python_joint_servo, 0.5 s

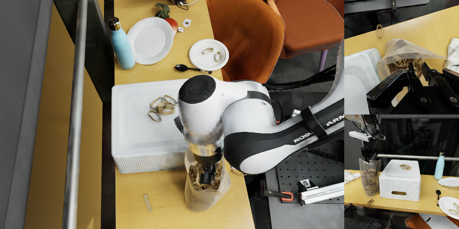R joints -4 17 14 -112 10 120 11, 550 134 228, -19 20 -96, 15 97 17, 23. Camera 640 332 985, 4 -44 -90, -100 -6 -1
arm.servo_j([-0.069, 0.296, 0.237, -1.961, 0.180, 2.091, 0.196])
arm.gripper.move(0.023)

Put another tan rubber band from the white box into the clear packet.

arm.servo_j([-0.078, 0.327, 0.251, -2.049, 0.213, 2.230, 0.141])
arm.gripper.move(0.000)
